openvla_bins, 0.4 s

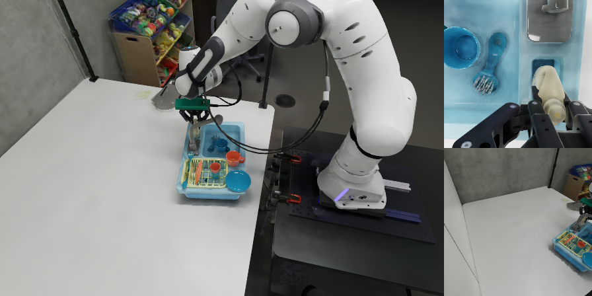R -115 -99 1099, 1 75 66, -100 -3 4, 23. Camera 908, 0 -65 -76

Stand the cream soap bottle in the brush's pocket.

128 128 128 129 128 127 126
